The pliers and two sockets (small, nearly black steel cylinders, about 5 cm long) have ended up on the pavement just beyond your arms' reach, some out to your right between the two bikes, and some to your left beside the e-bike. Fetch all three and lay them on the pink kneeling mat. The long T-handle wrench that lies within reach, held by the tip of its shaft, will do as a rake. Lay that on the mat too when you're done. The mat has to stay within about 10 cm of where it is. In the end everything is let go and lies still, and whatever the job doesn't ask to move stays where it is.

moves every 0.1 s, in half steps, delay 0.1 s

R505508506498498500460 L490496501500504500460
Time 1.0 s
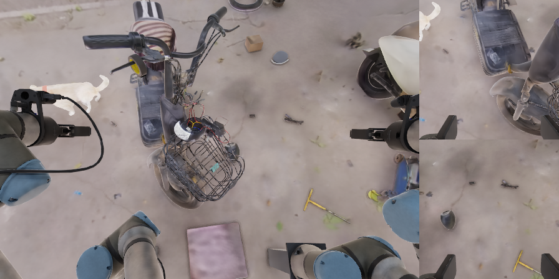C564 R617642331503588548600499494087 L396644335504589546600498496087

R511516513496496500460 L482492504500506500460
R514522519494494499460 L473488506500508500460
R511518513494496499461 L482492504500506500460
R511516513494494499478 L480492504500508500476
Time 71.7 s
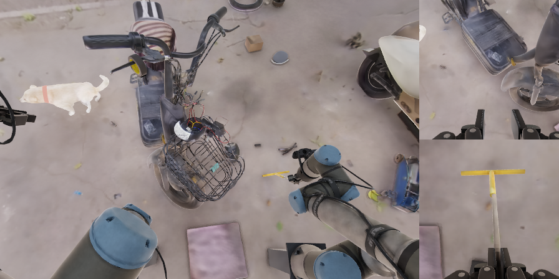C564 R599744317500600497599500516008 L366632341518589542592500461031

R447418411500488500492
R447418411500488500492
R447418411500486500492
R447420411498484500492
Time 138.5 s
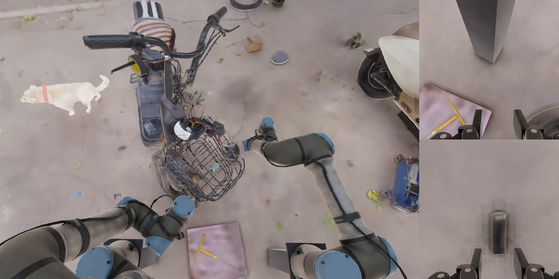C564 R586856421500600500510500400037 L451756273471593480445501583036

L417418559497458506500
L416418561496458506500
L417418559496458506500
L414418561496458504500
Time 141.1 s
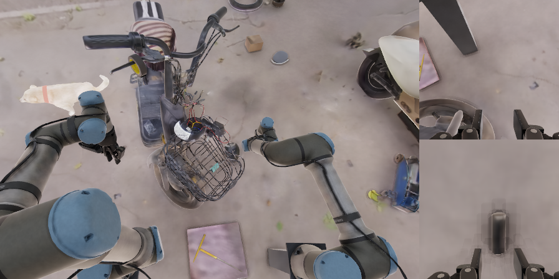C564 R586856421500600500510500400037 L393720341494592462407508535036

L412606681513524487500
L408626681513526487500
L405646676513528487500
L403664666513528487500
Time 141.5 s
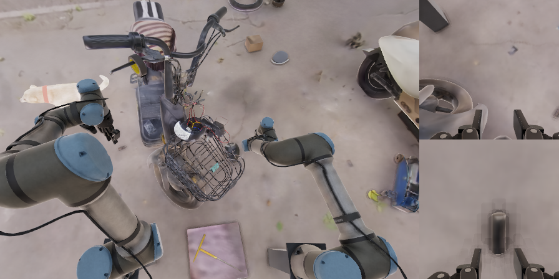C564 R586856421500600500510500400037 L377739374496595471415512550036

L405682652515528487500
L406698636515528489500
L411708621515530491500
L419714599515530493500
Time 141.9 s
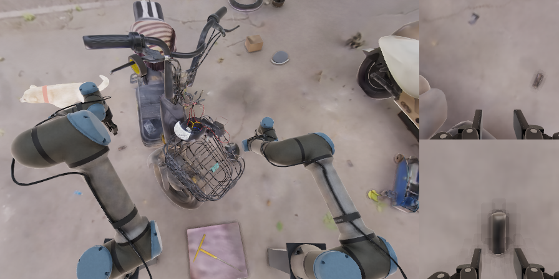C564 R586856421500600500510500400037 L360773402499598480426512566036

L427716580515528493500
L435712561514526495500
L444706543512526495500
L456694526512526497500
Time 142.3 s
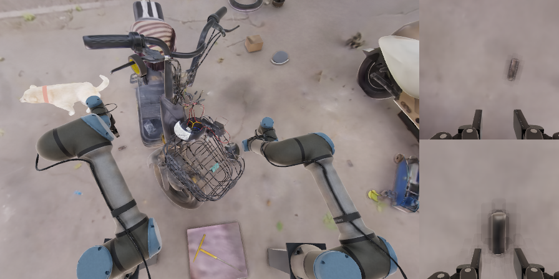C564 R586856421500600500510500400037 L347811416500599490440508579036

L465678513510522497500
L474658504510518499500
L480634496508516499500
L487608493508514501500
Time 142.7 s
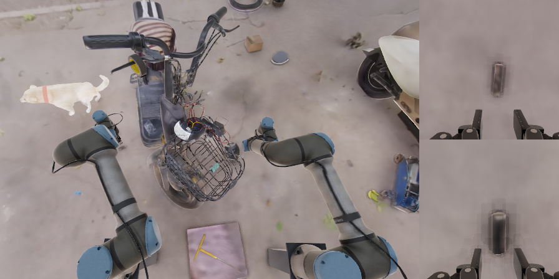C564 R586856421500600500510500400037 L340842419500600497451503587036

L491580491506510501500
L495550494502506500500
L498522496
L498506498
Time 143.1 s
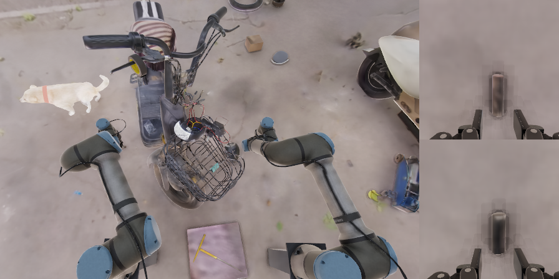C564 R586856421500600500510500400037 L339856418500600500457500590036

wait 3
R510508501
R520516502500498500500
R526522500
R518516500498496500500
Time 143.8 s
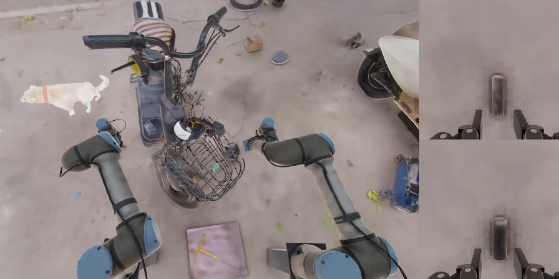C564 R588858421500600500510500401037 L339856418500600499457500590036

R512520499
R510526501
R510528499
R506518499
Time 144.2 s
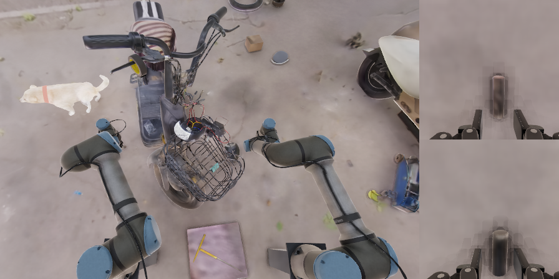C564 R590862422500600500512500401037 L339856418500600499457500590036

R502508498
R502506498
R502506498
R502506498500500500463
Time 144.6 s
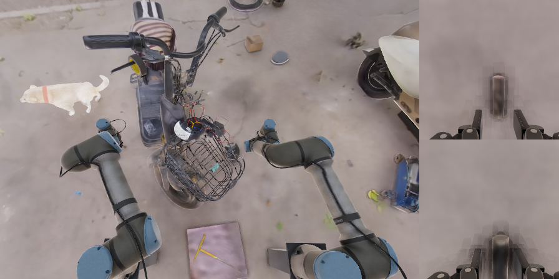C564 R591863421500600500512500401037 L339856418500600499457500590036

R500504500500500500463
R500502500500500500464
R500502500500500500480
R500502498500500500483
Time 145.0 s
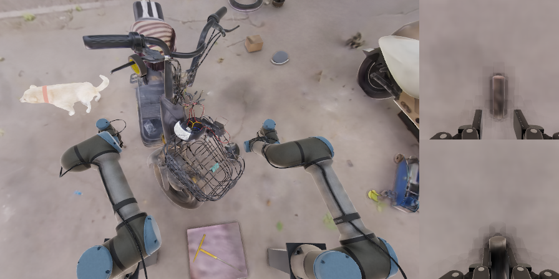C564 R591864422500600500512500401017 L339856418500600499457500590036

R500502498500500500483
R500502498500500500483
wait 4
R500486498
R500470498
R500448500
R499432508
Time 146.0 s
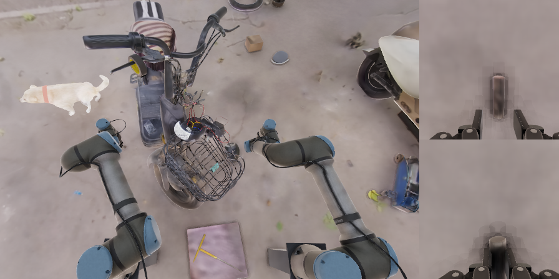C564 R591861420500600499512499401017 L339856418500600499457500590036

R499436508
R499444508
R500468504
R500482504
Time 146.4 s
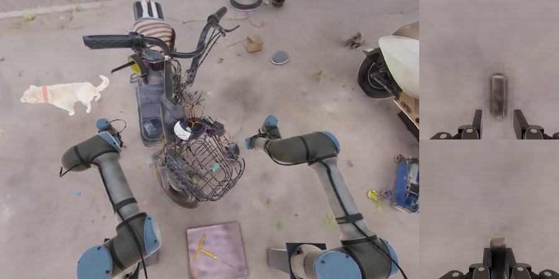C564 R591851421500600499512499401017 L339856418500600499457500590036

R500494504
R499494506
R499494506
R499494506
R500496504
R500496502
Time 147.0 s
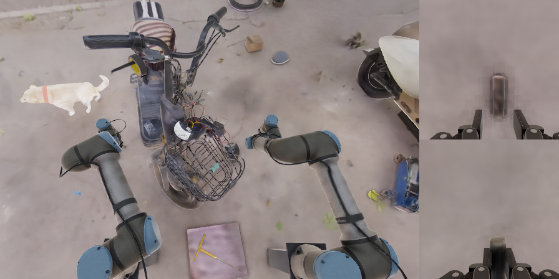C564 R591851421500600499512499401017 L339856418500600499457500590036

hold
hold
hold
hold
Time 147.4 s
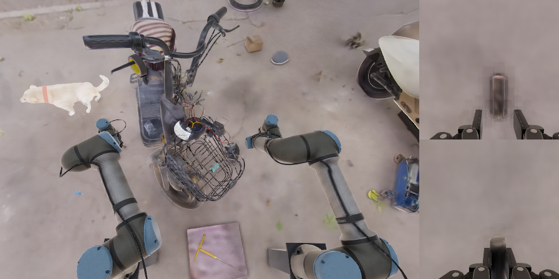C564 R591850421500600500512500401017 L339856418500600499457500590036

R500486480500496502490
R501468460500490504490
R504442428499484506490
R505426414499478508490
R504416402497476508490
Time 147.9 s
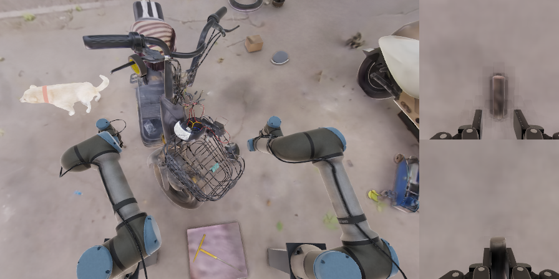C564 R592842410497600499521500402017 L339856418500600499457500590036

R500414402497476508490
R496414401497476506490
R495414399499476506490
R490414401499476506490
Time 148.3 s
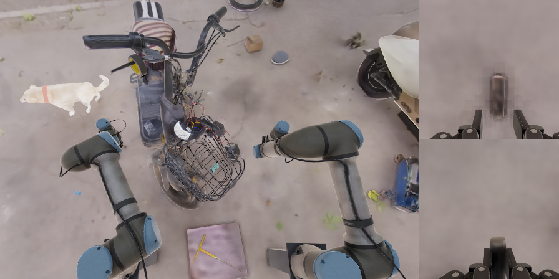C564 R592828394493600497534499406017 L339856418500600499457500590036

R488416401497476506490
R482414402498476504490
R480414402498476504490
R478414402500478502490
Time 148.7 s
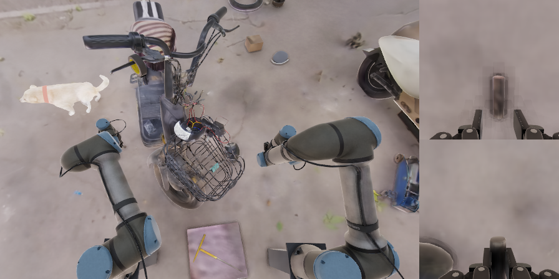C564 R590812376491599494548499412017 L339856418500600499457500590036

R476414404500478502490
R472414403500478500490
R470414403500476500490
R468416405500478498490
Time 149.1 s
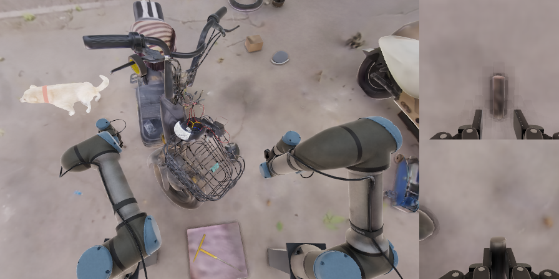C564 R586796358491599493559500420017 L339856418500600499457500590036

R466416405502478498490
R464416407502480498490
R462414406504480498490
R460416408504480496490
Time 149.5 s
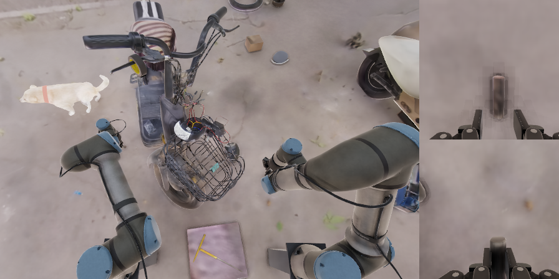C564 R579781340493599493570500429017 L339856418500600499457500590036

R458416406504480494490
R456418408504482494490
R454416408506484495490
R452418410509484493490
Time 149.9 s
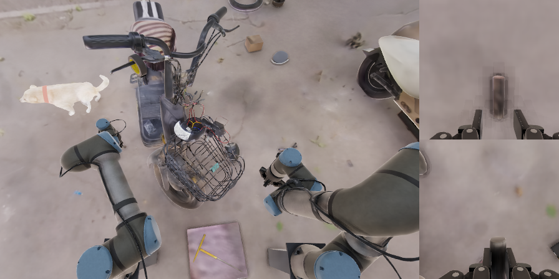C564 R572765323496600495578500437017 L339856418500600499457500590036

R449418411511484493490
R449418411513484491490
R449420411513484493490
R449420411515484491490
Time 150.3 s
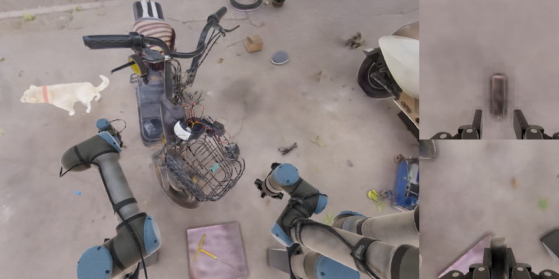C564 R562750307501600502584500446017 L339856418500600499457500590036

R449420411517486489490
R449418411521488488490
R449418413523490488490
R451418414527490486490
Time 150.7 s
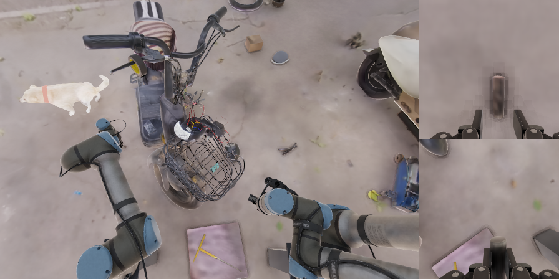C564 R553736291508599514588500453017 L339856418500600499457500590036

R455418412531492485490
R468434425529494486490
R477446440525498490490
R490474471515500493490
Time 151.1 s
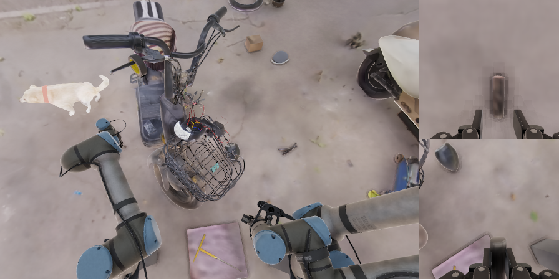C564 R546722276515594532591500457017 L339856418500600499457500590036

R493488487506500499490
hold
hold
hold
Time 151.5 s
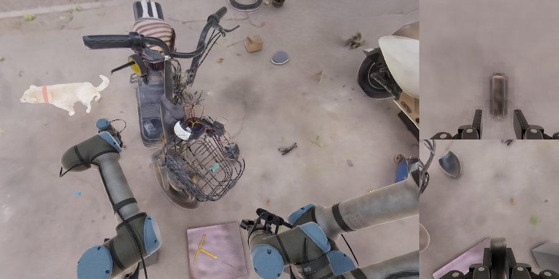C564 R545720273516592536591500458017 L339856418500600499457500590036

R498500500
R490504495498498498490
R477508490
R459512482494496497490
R446516479494494499490
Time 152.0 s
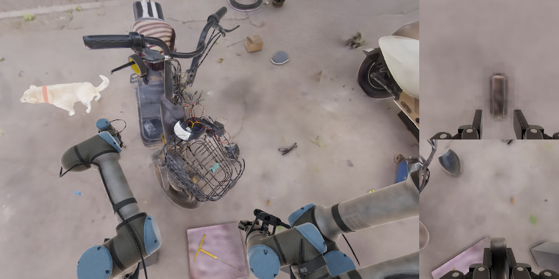C564 R543721272517592535591499458017 L339856418500600499457500590036

R434524474492492499490
R424534471492492499490
R416546471490490499490
R408558470488490499490
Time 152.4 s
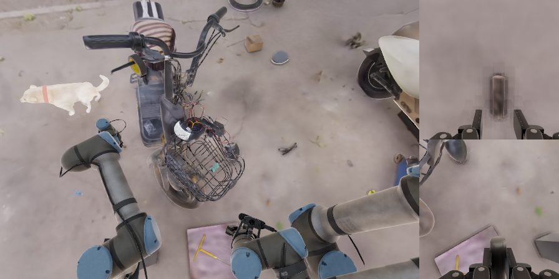C564 R531726268516594531593496463017 L339856418500600499457500590036

R404570470488488499490
R400584469488488499490
R400598473488486499490
R402614477486486499490
